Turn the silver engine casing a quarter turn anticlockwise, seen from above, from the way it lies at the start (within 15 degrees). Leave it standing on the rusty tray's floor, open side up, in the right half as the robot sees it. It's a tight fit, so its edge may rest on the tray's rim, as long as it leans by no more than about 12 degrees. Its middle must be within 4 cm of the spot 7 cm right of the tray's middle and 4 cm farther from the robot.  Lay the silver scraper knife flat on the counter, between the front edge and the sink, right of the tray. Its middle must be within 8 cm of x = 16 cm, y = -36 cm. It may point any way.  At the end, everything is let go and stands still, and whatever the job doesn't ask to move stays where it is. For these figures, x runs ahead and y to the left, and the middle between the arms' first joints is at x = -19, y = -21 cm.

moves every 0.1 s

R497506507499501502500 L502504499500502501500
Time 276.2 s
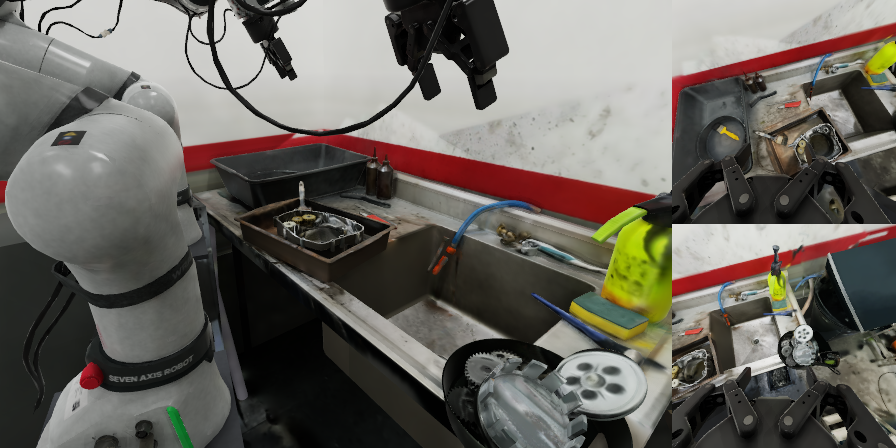C524 R534519361544588518536501407090e388476323 L467520524544588519538502407089e335476451

R495511513499502504500 L504508497500503502500
R490520524498503507491 L506514495500506503494
R488526532498504509491 L509518494500508504494
R487529536498505510492 L512520494500509504495
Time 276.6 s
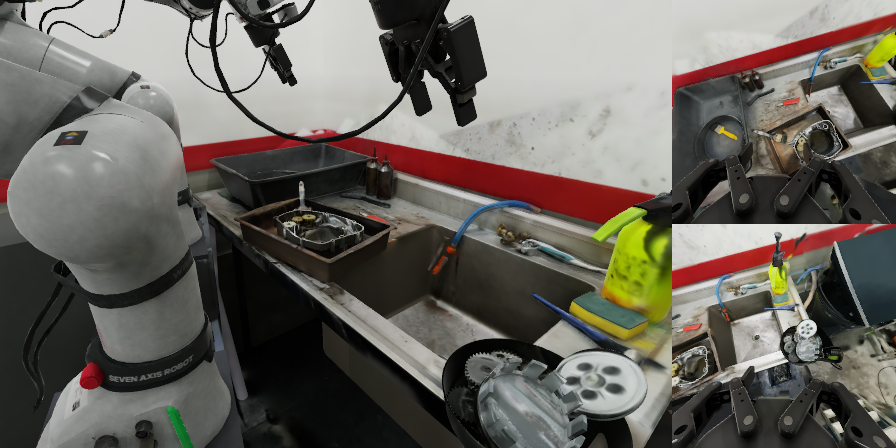C524 R531524367540590515534501406080e389474324 L468524522542589517534502406083e335475452

R486530537498505511493 L514523494500511505494
R486530537498506511493 L515525494500512505494
R486530537498506512494 L516526493500512505494
R489523529498505509500 L514520496500510504500
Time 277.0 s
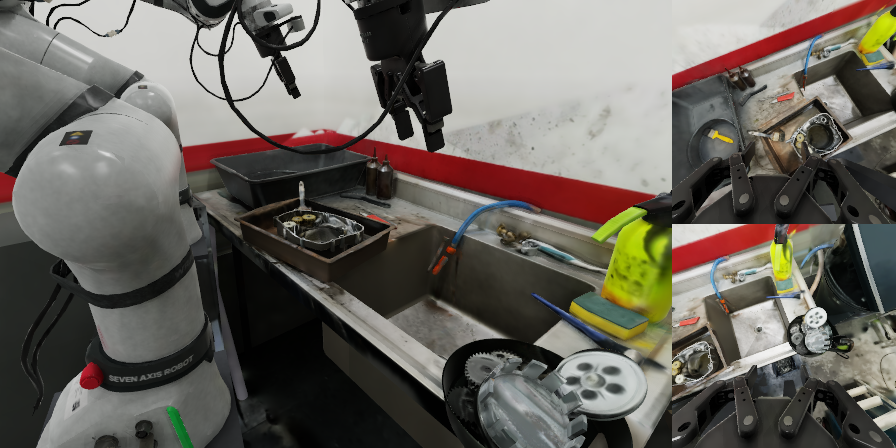C524 R527534377531594511530501405074e394469326 L471531520539591513524503403077e338471457

R489522529498505510494 L513520496500510504495
R488522532498505510493 L513521496500511505495
R486523537498506511494 L514524495501512505495
R489518531499505509500 L513519496501509504500
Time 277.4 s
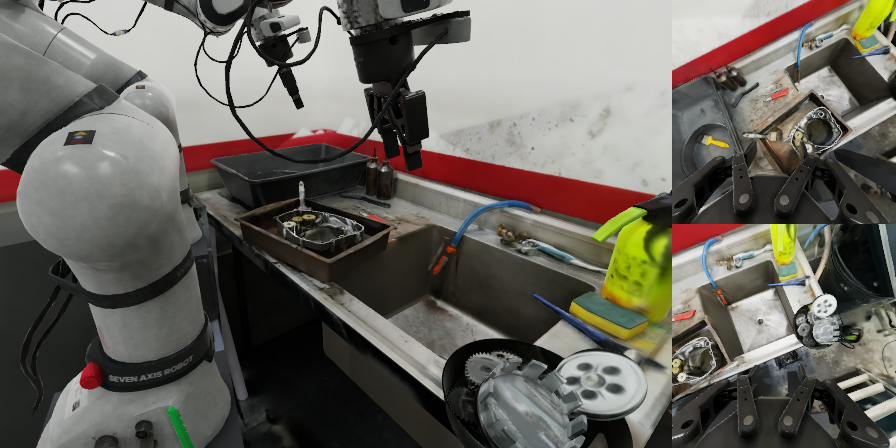C524 R523541384525597508527501404067e398465328 L473536518536593509516504401072e341468461

R489518532498505509494 L513521496501510504494
R488519534498505510494 L513522496501510505494
R485521538498505511494 L514525496501512505494
R488517532499505509500 L512520498501510504500
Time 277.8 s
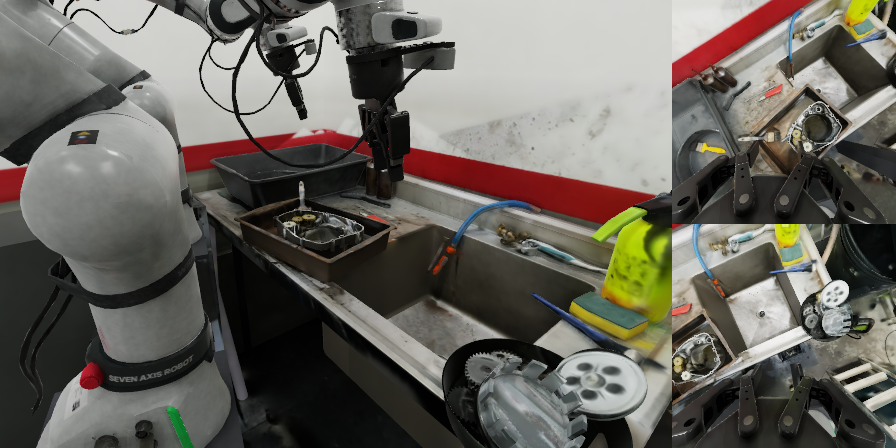C524 R519547393517598505524500403061e405461331 L476542515532594506507504400066e345464465

R487518533498505510493 L513521497501510505494
R486518535498505510494 L513522497501510505494
R483521539498505511494 L514523496501511505495
R485516533499505509500 L513518499501510504500
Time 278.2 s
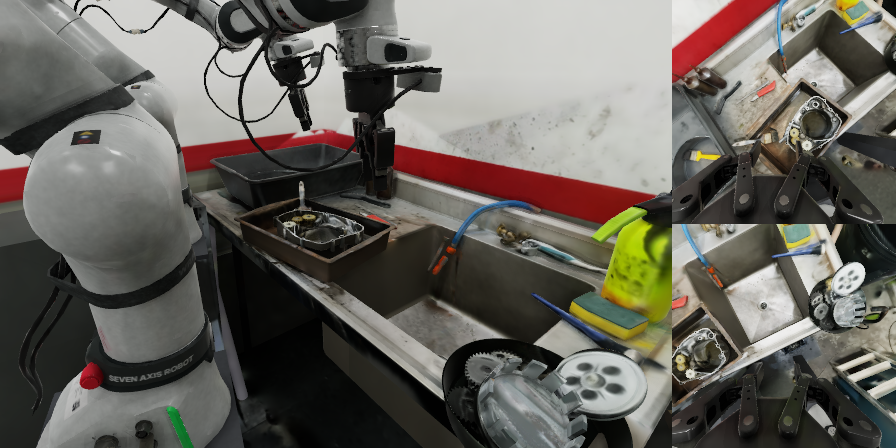C524 R514555402508600501521500402054e413456335 L479550513528596502496504400061e352459469

R485517534500509507500 L514521498501511505495
R484517536501514504500 L516523498501512506494
R483518538502516502500 L517524497501512506495
R481519540502518501492 L519526497501512507494
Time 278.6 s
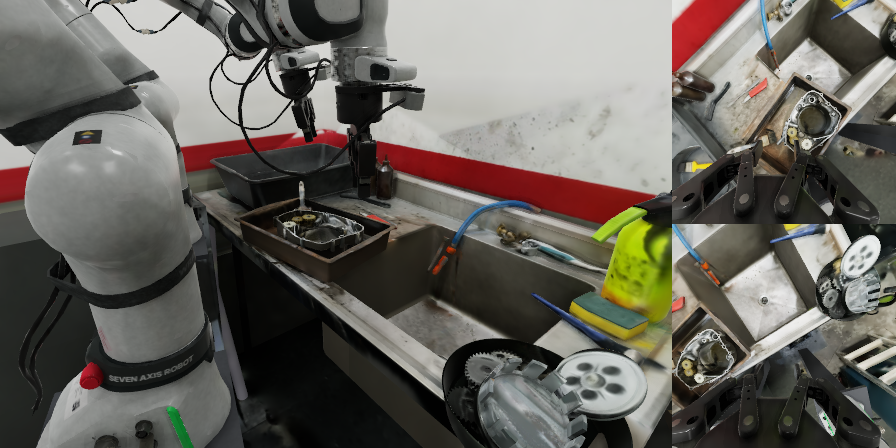C524 R510560410504600501511500401054e418454339 L481556510524597500487503401055e357456473

R480520541502519501492 L519527496501513507495
R480520540502519501493 L519527497501513507495
R480520541503519501500 L520527497500513506494
R479520542503519502500 L520527496500513506494
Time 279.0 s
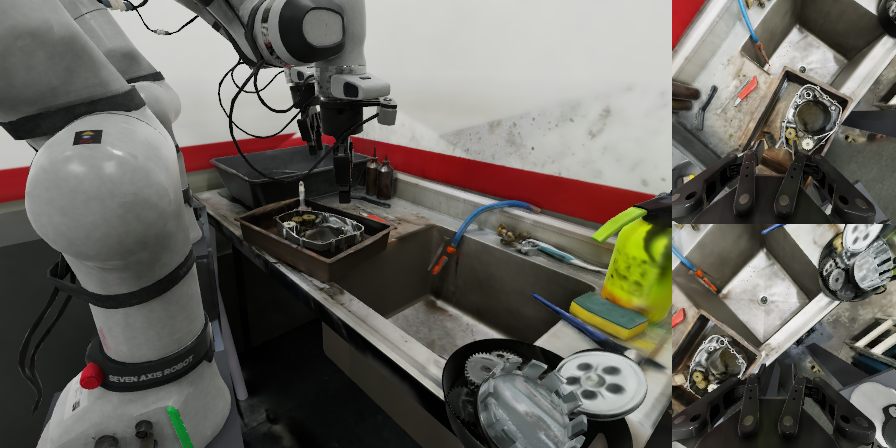C524 R502567422505600501491501400046e422453343 L485566508516599498473502404047e370452478

R479520542503520502500 L520527495500513506495
R478520543503520502492 L519526495500513506494
R478520543503519502492 L519524495499512506494
R478519543503519502494 L518523495499512506494
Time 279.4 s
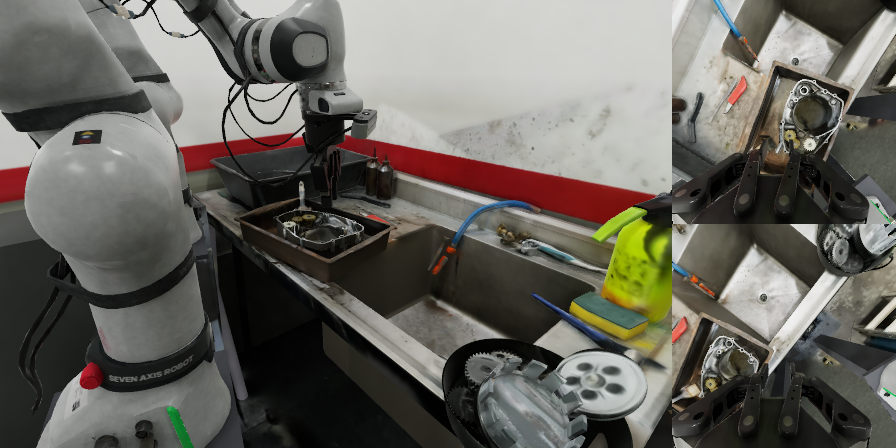C524 R495573432505600502476503403039e426452347 L488572506510599497463501407038e380450480

R486514532502515502500 L516516497499509504500
R487514532502515502500 L515515497499509504495
R487514534502516501500 L514514497498509504495
R484517538502517501500 L513514496498511505495
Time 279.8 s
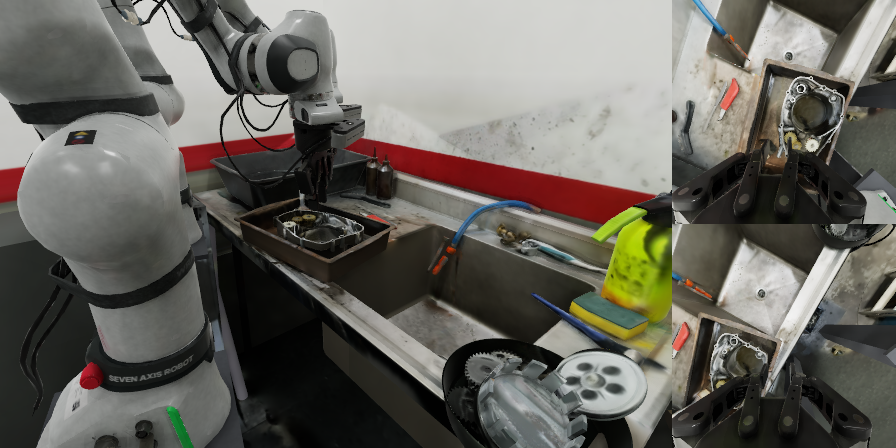C524 R488578442504600504459505409039e432451352 L491578505504600496453499412033e390449481

R488514531501513500500 L511511497498508504500
R487515532501515501492 L511513497498510505495
R487517534502519501492 L510516496498512507494
R489514530502517501493 L509514496498510506495
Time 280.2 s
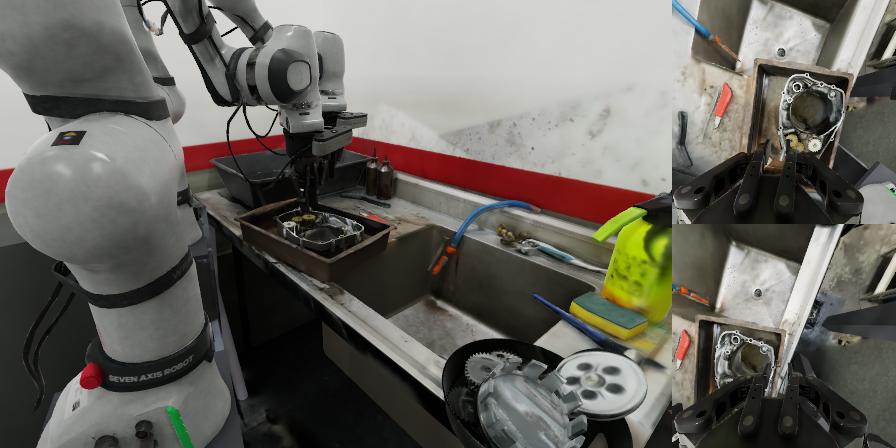C524 R483583450506600503446506416031e440451357 L492582504499600496444496417028e397450481

R488516530503517502500 L512524494498507505500
R488517529503518503500 L515533492498503503500
R491514525503516502500 L515533493
R489519526502511503500 L514532495
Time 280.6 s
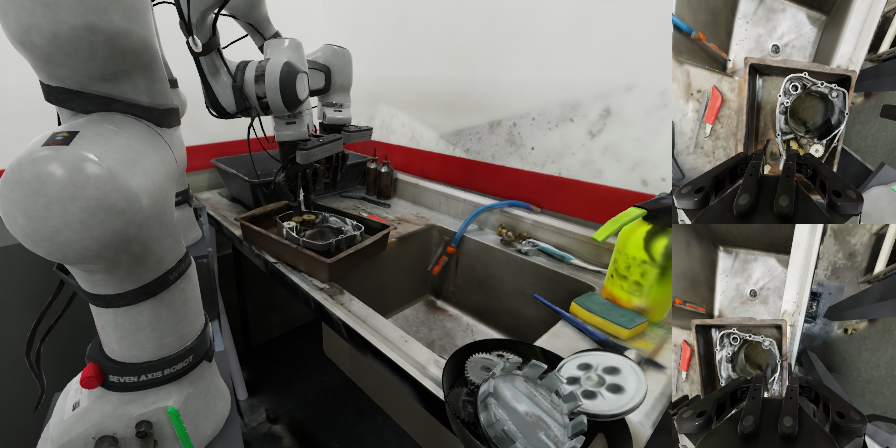C524 R479588456507600504433508426031e452452361 L494590502496600495442494419028e406451481

R489522525502506503500 L512527497
R489523524502503503500 L511521497
R488523521501502504500 L510517497
R490520518501501503500 L509513497
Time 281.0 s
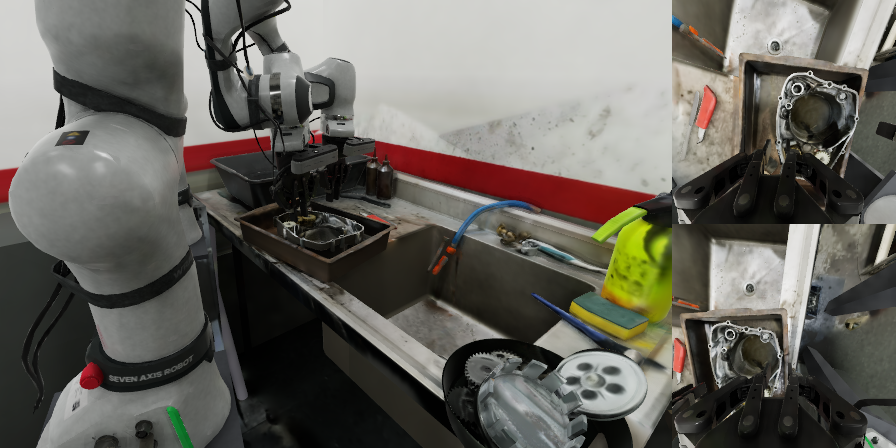C524 R476593461506600504431507428031e465455365 L495596501495600495442493419028e413452480

R494514515 L509509497
R497511512 L508508498
R500509509 L508507498
R501508507 L507507498
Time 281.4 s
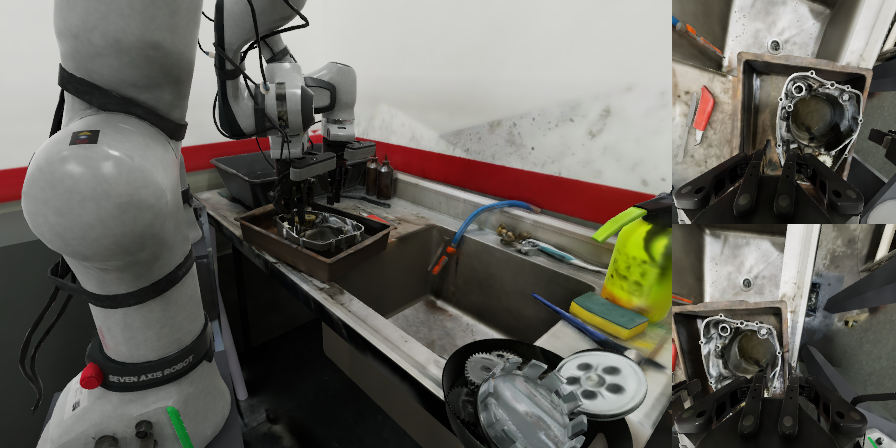C524 R474598463504600504431506428031e471458369 L496599501495600495442493419028e416453480

R501509506 L507507498
R501509506 L506507498
R501510507 L506507498
R501507506 L506506498
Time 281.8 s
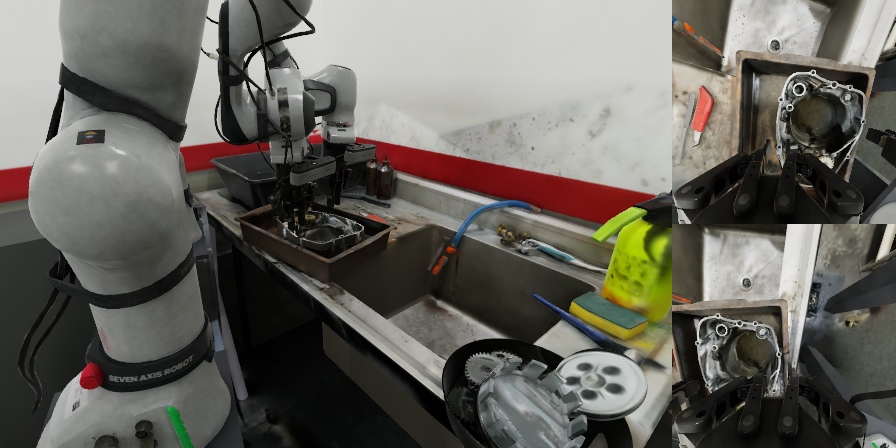C524 R474600463504600504431506428031e472459370 L496600501495600495442493419028e417453480

R501504506 L506504498
R501502506 L506503498
R502500506 L507502498
R502500505 L507502498
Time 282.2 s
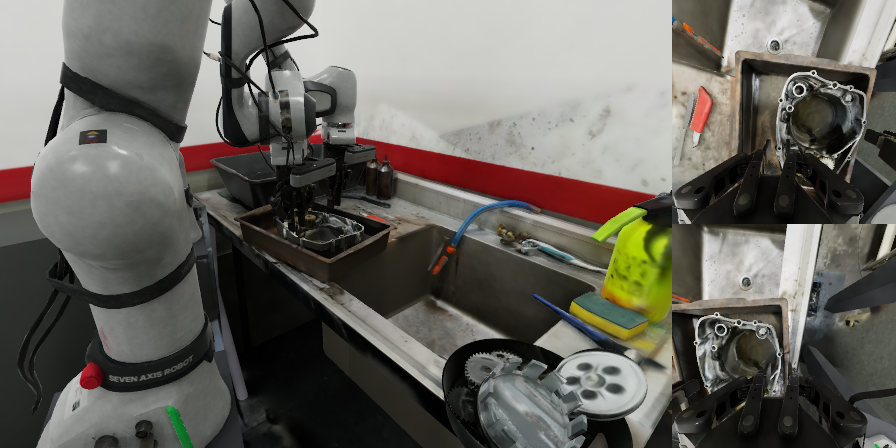C524 R475601464504600504431506428031e473460371 L496601501495600495441493419028e418454480

R501500504 L505502498
R500501503 L503502499
L502501499
hold
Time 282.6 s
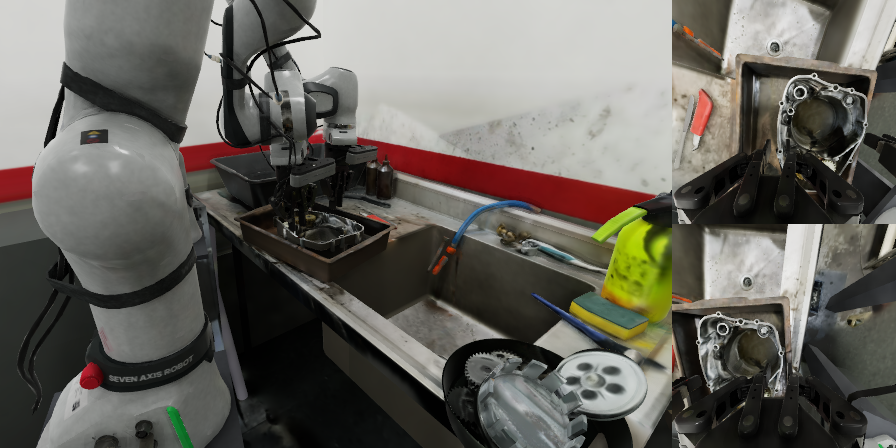C524 R475601465505600505430507429031e473460371 L498602501496600494441493420028e419454480

hold
hold
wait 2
R501504499 L499505500
R501509498 L500511499
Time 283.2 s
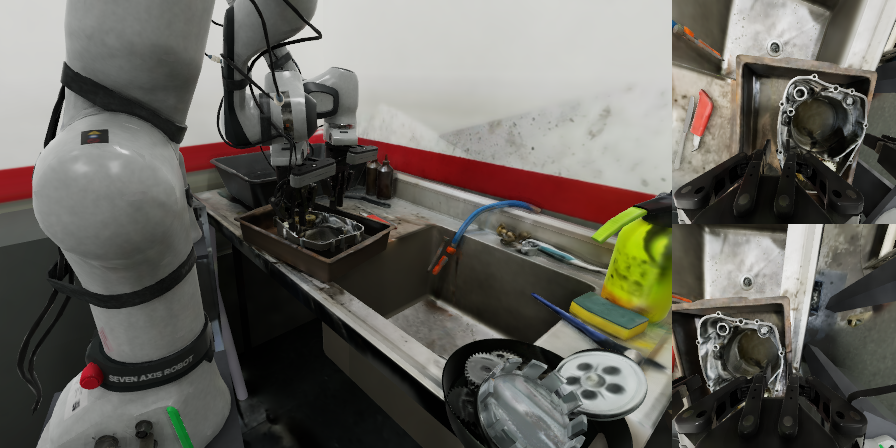C524 R475602465505600505430507429031e474460371 L498602501496600494441493419028e419454480

R500515498 L500517499
R499517498 L499521500
R498517499 L499521500
R498514499 L499518501
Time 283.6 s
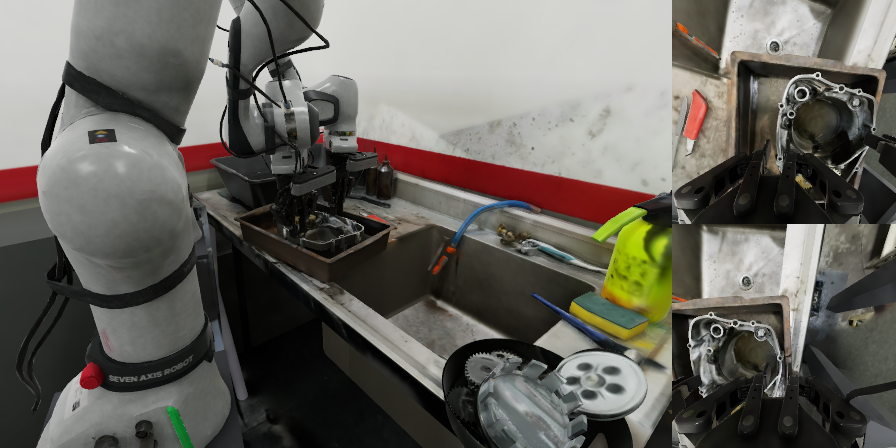C524 R475606465505600505430507429031e476462374 L498606500496600494441493419028e423456479

R499510500 L499512501
R500508501e496502507 L500509501
R500507501e495501507 L501508501
R500507501 L501509502
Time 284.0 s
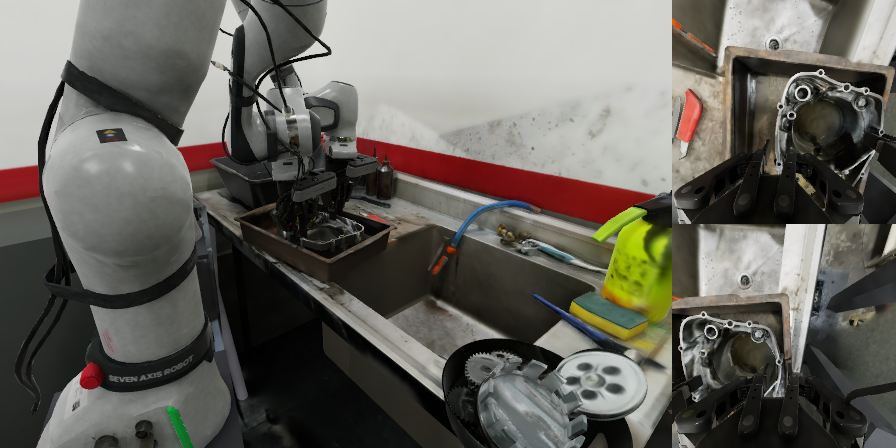C524 R475610464505600505431507428031e476464376 L498610500496600494441493420028e426457479

R498506501 L501510502
R499504501 L500508502
L500505503
L500503503
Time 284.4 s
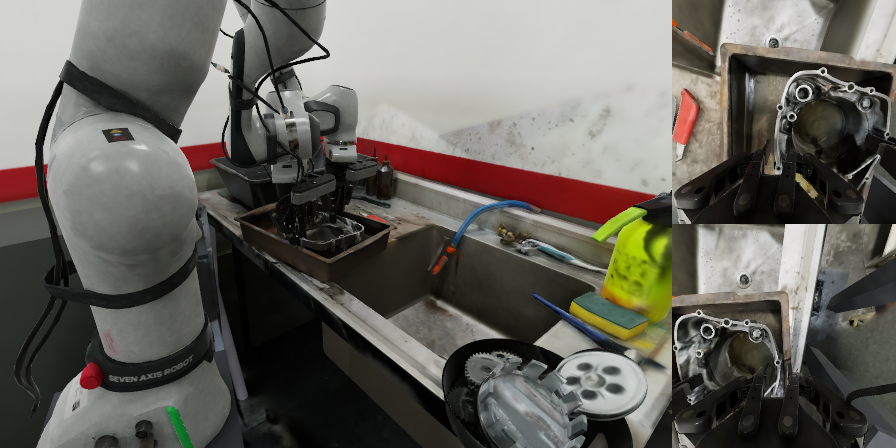C524 R475611465505600505431507428031e476464377 L498612500495600495441493420028e428458479

L500501503
L500500502
L500500502
L500500502
L500500502
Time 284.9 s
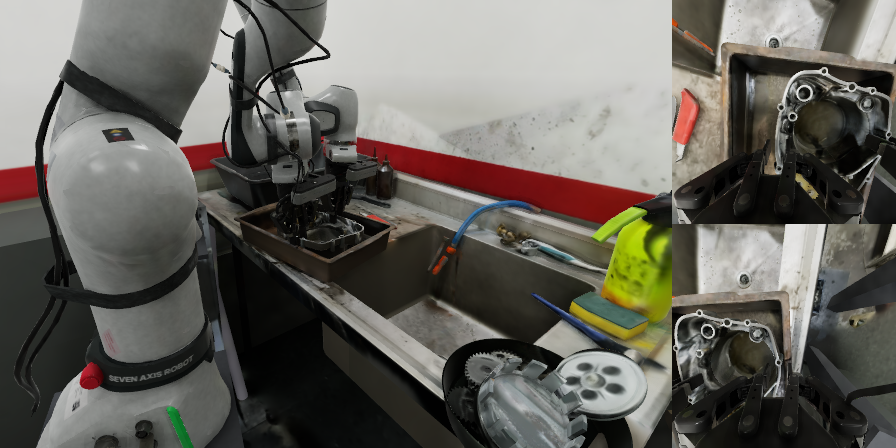C524 R475611465505600505430507428031e476464377 L498612500496600494441493420028e428458479

hold
hold
hold
hold
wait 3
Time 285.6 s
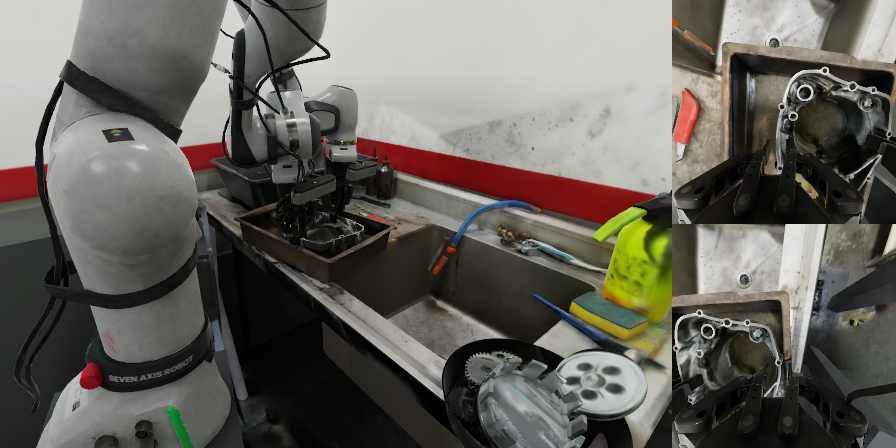C524 R475611465505600505430507428031e476464377 L498612500496600494441493420028e428458479

R500499499500500500469 L500500500501500500472
R500499499500500500469 L500500500501500500472
R500499499500500500472 L500500500501500500474
R500499499500500500487 L499500500500500500490
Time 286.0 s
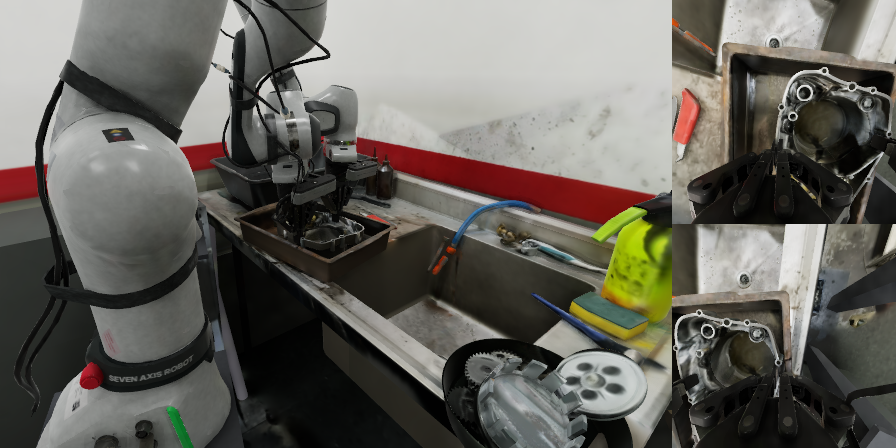C524 R475611465505600505430507428007e476464377 L498612500496600494441493420006e428458479

R500499499500500500494 L500500501501500500494
R500499499500500500494 L500500501501500500494
R500499499500500500494 L499500500501500500494
L500500501
L499500501
L499500501
L499500501
R500491499 L499492501
R500483499 L499484501
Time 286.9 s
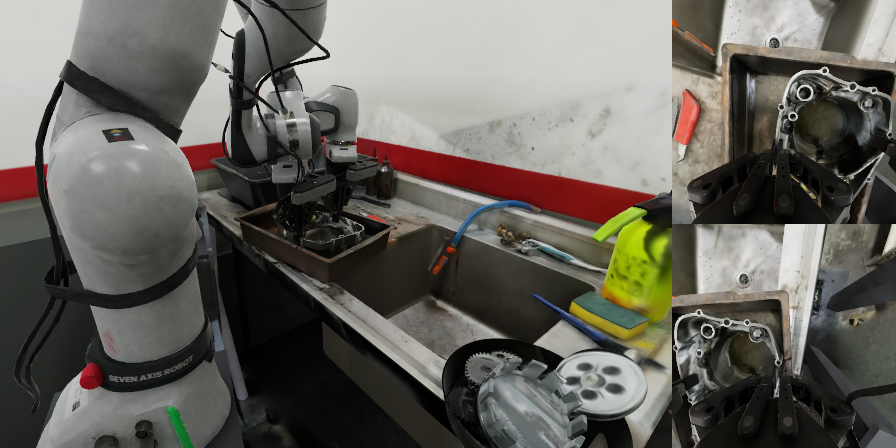C524 R475611465504600505430506429007e476464377 L498612500496600495440494420006e428458479

R501473498 L499474501
R503464498 L499464501
R511461496500491497494 L499459504498492499494
R518462493500485495494 L498458507498486498494
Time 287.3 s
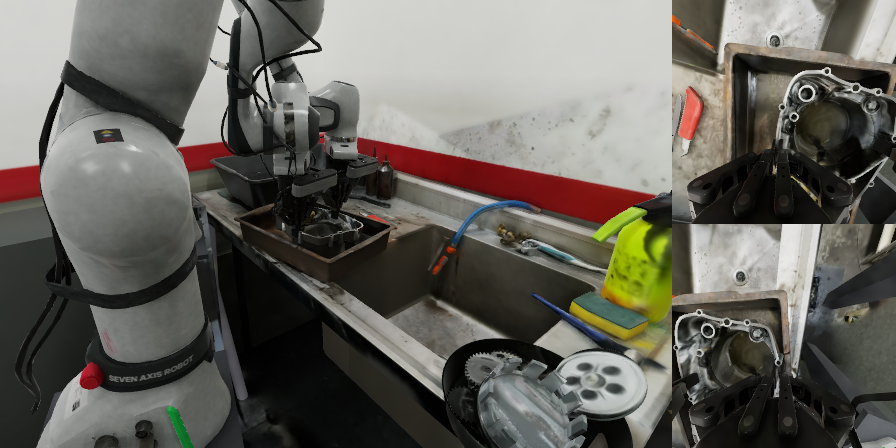C524 R474606465500600505431504428007e475463374 L497609501494600496443494418006e425457479

R527468492501478495494 L497462509498480498494
R531473491501475495494 L496468509499476498494
R531480492501473496494e490489483 L492475508499474498494
R529484493500472496494 L488479508499474498494
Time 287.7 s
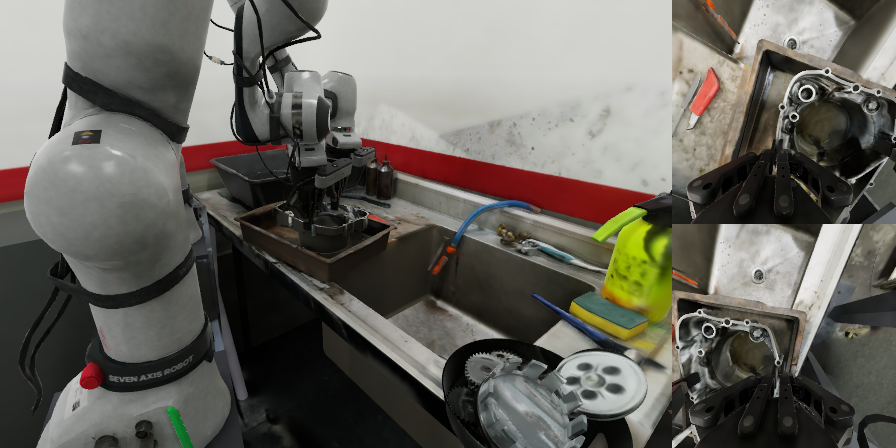C524 R482601463500600506450505414007e475460369 L497604503496600496464494407006e420455480

R528486496500472496494 L486482507498474498494
R528486498500472496494 L485482507498473498494
R529486502500471496494 L485482507498473497494
R530486505500471497494 L485483507499473497494
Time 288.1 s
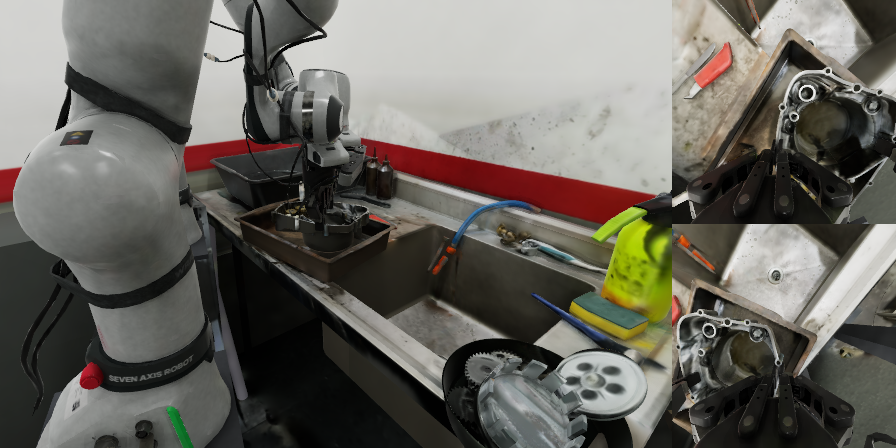C524 R490601462500600506474506404007e477460367 L493603504496600495490494401006e417453481

R530488508500471498494 L485484507499473497494
R530489511501471498494 L485485507499472497494
R531490514501471498494 L485486507499472497494
R531491516501470498494 L486486506500472496494
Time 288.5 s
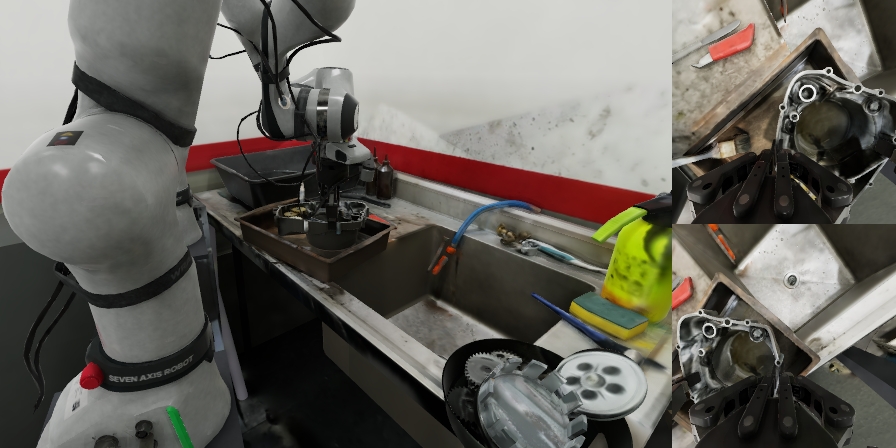C524 R497600462498600506501506400007e482462366 L489603504498600494517494402006e413452481

R530491519501470498494 L486486505500472496494
R530491520501470499494 L486486504500472497494
R528491521501470499494 L486487502499472497494
R527491522501470499494e524517502 L486487500499473497494
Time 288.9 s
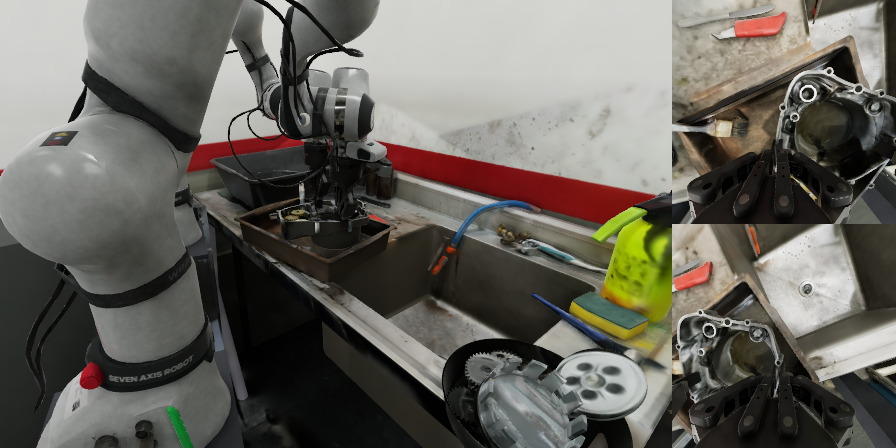C524 R503600465497600506525506403007e488466366 L485603503499600494541495409006e409451481

R526491523501470499494e522517503 L486487498500473496494
R525491524501470498494 L487487496500473496494
R525492525501469498494 L488487494500472496494
R524493525501471498494 L490488493500473496494
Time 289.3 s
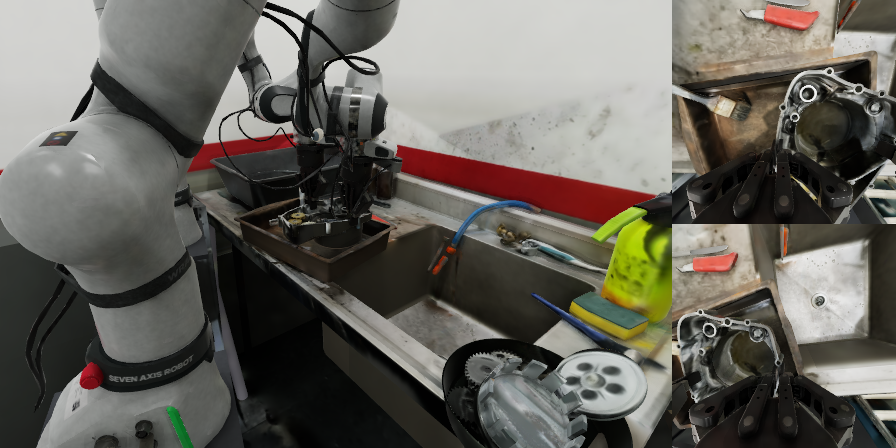C524 R509601469495600505550507414007e493470367 L481603501501600495564496423006e405451481

R519493522501478498494 L493488496500480497494
R516494520501482499494 L496490497500484497494
R515495518501485498494 L499491498500487497494
R515495517501486498494 L500491498499488497494
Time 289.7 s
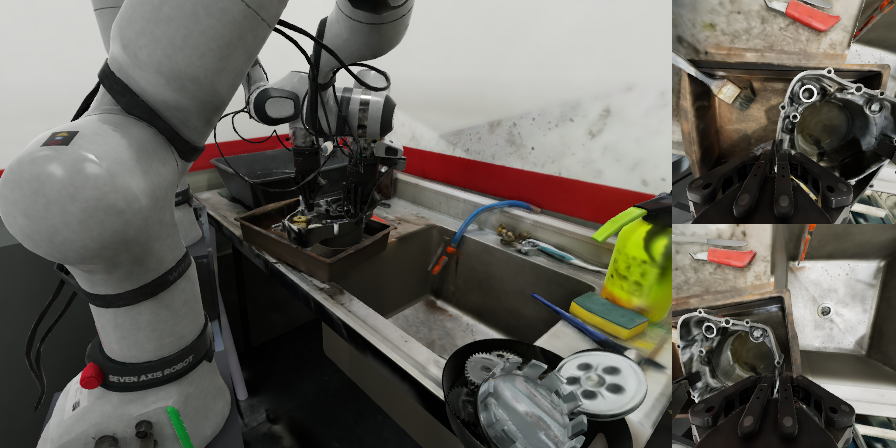C524 R512601472494600505565508425007e498474368 L479604499502600496577496436006e404450481

R514496516501487498494 L501492498499489497494
R514496516500488498494 L501492498499491497494
R513497515500488498494 L501493497499490497494
R513498515500488498494 L502494497499490497494
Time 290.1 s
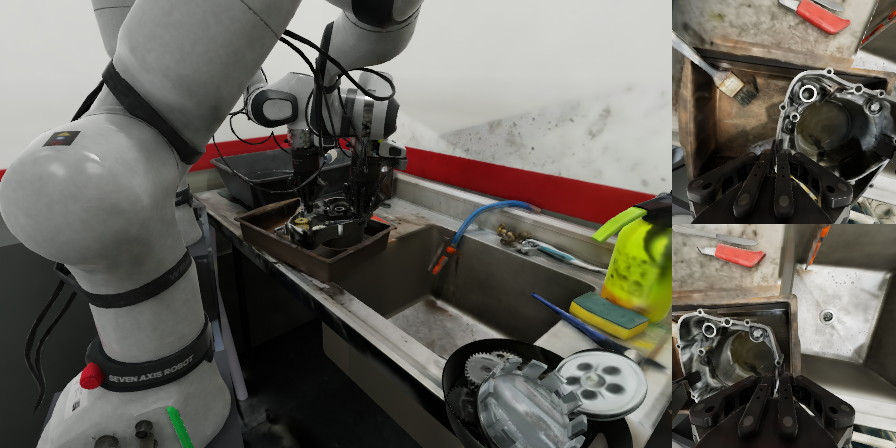C524 R514602474493600504572508431007e500477370 L479604498503600497582496444006e404450481

R512497513500490498494 L502494497499492497494
R511496511500492498494 L503493498499495497494
R510495509500494498494 L504492499499497497494
R509494509501496498494 L504492500499498497494
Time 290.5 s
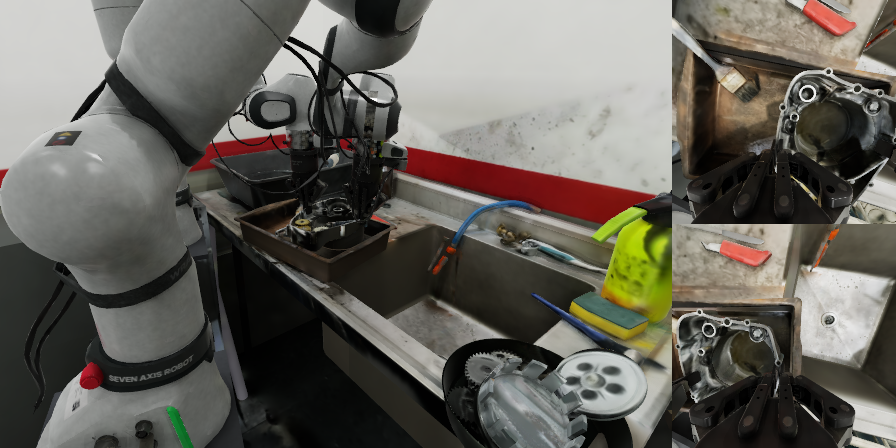C524 R515603476493600504576508436007e501479371 L478605497503600497585496448006e404450480

R509494508501496498494 L504491500499498497494
R509494507500496498494 L504491500499498498494
R507495506500497498494 L502492500
R504496505 L501493499
